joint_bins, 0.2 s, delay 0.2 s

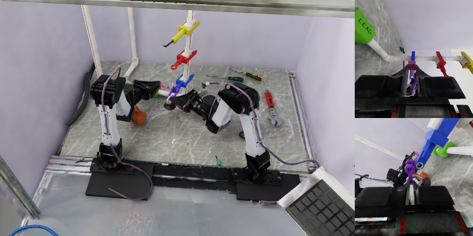R joints 44 116 38 85 -11 64, 302 74 150, 57 81 12, 43 -17 -89, 10. L joints -7 102 24 78 20 -88, 390 163 157, 89 -45 1, -2 -2 100, 19. Camera -740 -45 1165, 67 7 -74, 9 -100 -1

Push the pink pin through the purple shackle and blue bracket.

127 129 129 128 126 128 0 128 128 128 127 128 128 0
